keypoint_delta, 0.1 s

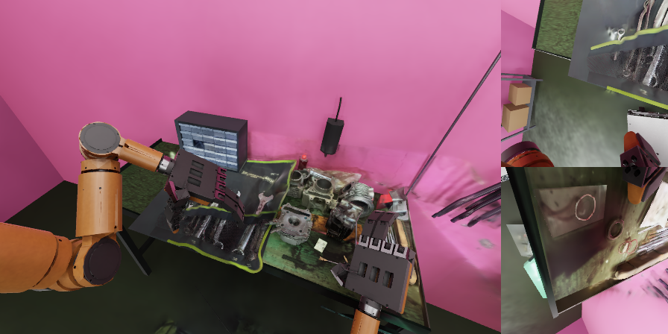R 386 644 338, 55 77 33, -72 63 -28, 150, tips -93 -53 164, -184 -206 114, -159 -230 112, -37 -90 43, -19 -109 35. L -166 516 391, -44 88 -16, 64 43 64, 151, tips -95 46 167, -183 207 115, -159 231 111, -36 90 43, -18 109 35. Base. Camera 698, 0 64 77, 100 1 0

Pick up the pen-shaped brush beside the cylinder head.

R512499496490519501480496508t500500500i501501501m500500500r500500500l500500500 Lt500500500m500500500r500500500l500500500 B500500500
